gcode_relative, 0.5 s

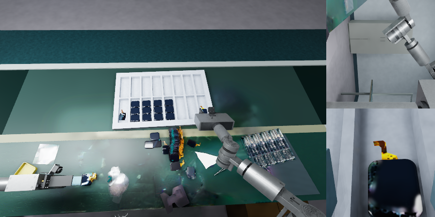R 658 -264 53, 76 2 -65, 1 -100 -2, 46. L 351 274 190, 1 -100 -1, 0 -1 100, 59. Camera 342 -12 770, 43 -4 -90, -3 -100 3

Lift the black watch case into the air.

T1 G91 G1 X-71.2 Y20.7 Z30.3 A13.2 B16.8 C-18.9 S59.0
T2 G91 G1 X0.0 Y0.0 Z0.0 A0.0 B0.0 C0.0 S59.7
